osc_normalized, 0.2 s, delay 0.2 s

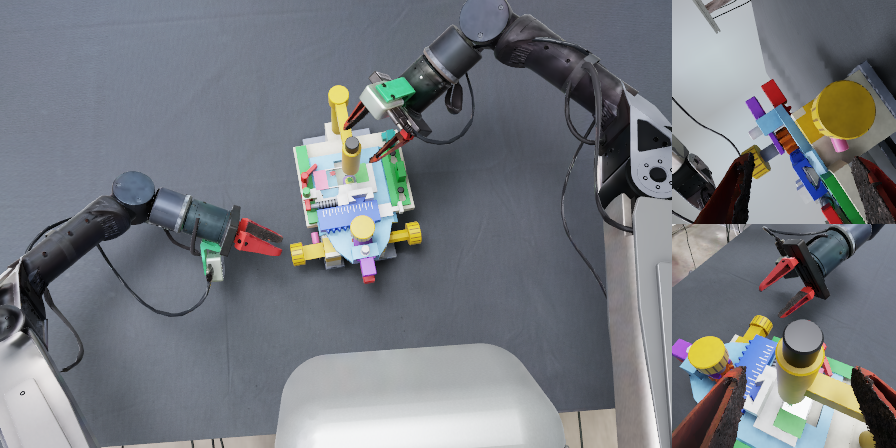R 504 -32 246, -39 72 -57, 88 48 0, 55. L 397 122 109, -35 -89 -29, 57 4 -82, 55. Camera 169 47 1035, 26 -3 -97, -10 -99 0

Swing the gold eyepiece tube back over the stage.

[0.028, -0.056, 0.044, 0.000, 0.000, 0.000, -0.12, 0.000, 0.000, 0.000, 0.000, 0.000, 0.000, -0.12]
